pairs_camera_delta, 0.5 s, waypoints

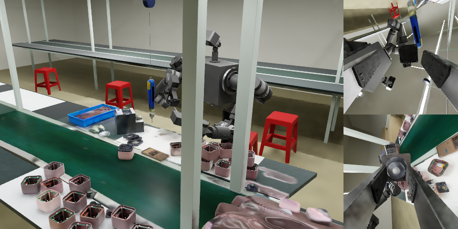R 16 -85 1811, 14 65 -75, -27 75 60, 30. L 49 -17 1742, -25 -44 87, -89 -26 -38, 67. Camera 853, 0 -94 -34

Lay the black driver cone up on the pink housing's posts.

R: position x=+0 y=+0 z=+0 grip=-15 | L: position x=-8 y=-7 z=+11 rotation rx=+11.9 ry=-2.3 rz=-7.2 grip=-1
